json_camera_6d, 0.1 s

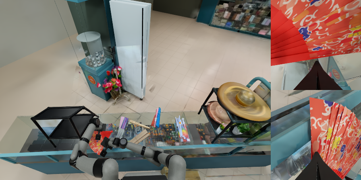R -275 485 1127, -57 48 67, -77 -60 -22, 0. L -329 370 1214, -19 47 86, -98 -15 -14, 0. Camera 1166, -1 -68 -73
{"right": {"position": [-0.275, 0.485, 1.127], "rotation": [-0.302, 0.639, -0.708, -0.767, -0.604, -0.218], "gripper": 0.000}, "left": {"position": [-0.329, 0.370, 1.214], "rotation": [-0.061, 0.873, -0.484, -0.980, -0.145, -0.138], "gripper": 0.000}}

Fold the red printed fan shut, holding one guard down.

{"right": {"position": [-0.271, 0.490, 1.132], "rotation": [-0.304, 0.638, -0.707, -0.779, -0.594, -0.201], "gripper": 0.000}, "left": {"position": [-0.343, 0.405, 1.190], "rotation": [-0.025, 0.875, -0.483, -0.993, -0.079, -0.091], "gripper": 0.000}}
